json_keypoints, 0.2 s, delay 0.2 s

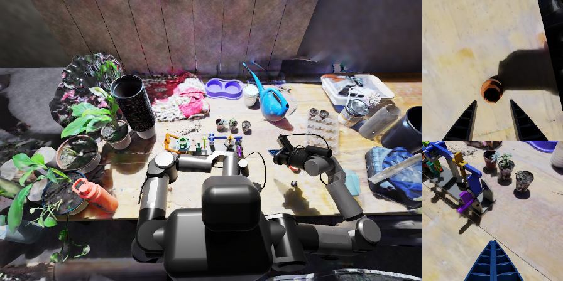R 420 -292 169, 57 49 -65, 65 -76 0, 0. L 250 -129 61, -7 -25 -96, -96 27 0, 39. Camera -89 27 1154, 51 -2 -86, -3 -100 1
{"right": {"points": [351.4, -350.9, 247.2, 413.7, -284.2, 168.7, 426.7, -299.3, 168.7]}, "left": {"points": [258.2, -98.4, 176.8, 221.1, -120.9, 61.0, 277.9, -136.8, 61.0]}}

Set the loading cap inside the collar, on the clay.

{"right": {"points": [351.3, -350.6, 247.4, 413.5, -283.7, 168.9, 426.7, -299.1, 168.9]}, "left": {"points": [259.9, -103.0, 158.1, 223.9, -123.7, 41.8, 279.2, -141.2, 42.3]}}
